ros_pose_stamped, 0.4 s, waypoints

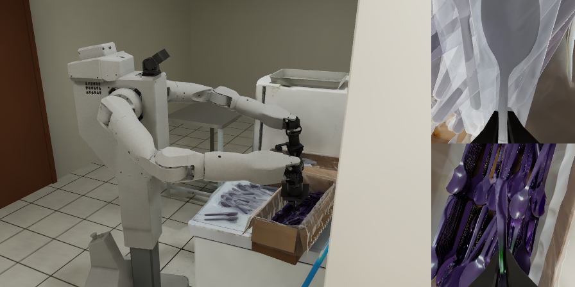R 761 -294 182, 10 41 -90, 99 -9 7, 6. L 776 326 122, 15 5 -99, -34 94 0, 8. Base. Head 6 55. Camera 685 -1646 917, -17 92 -34, 98 18 0
right_pose: {position: {x: 0.7610, y: -0.2940, z: 0.1818}, orientation: {x: -0.715, y: -0.664, z: -0.183, w: 0.119}}
right_gripper: {position: 0.0063}
left_pose: {position: {x: 0.7760, y: 0.3261, z: 0.1217}, orientation: {x: -0.175, y: 0.981, z: 0.012, w: 0.079}}
left_gripper: {position: 0.0081}
base: {forward: 0.0000, left: 0.0000, turn_left: 0.000}
head: {pan: 0.100, tilt: 0.957}

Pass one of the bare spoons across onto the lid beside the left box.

right_pose: {position: {x: 0.7600, y: -0.2942, z: 0.1847}, orientation: {x: -0.716, y: -0.663, z: -0.184, w: 0.119}}
right_gripper: {position: 0.0000}
left_pose: {position: {x: 0.7762, y: 0.3240, z: 0.1208}, orientation: {x: -0.174, y: 0.982, z: 0.012, w: 0.078}}
left_gripper: {position: 0.0222}
base: {forward: 0.0000, left: 0.0000, turn_left: -0.001}
head: {pan: 0.100, tilt: 0.959}
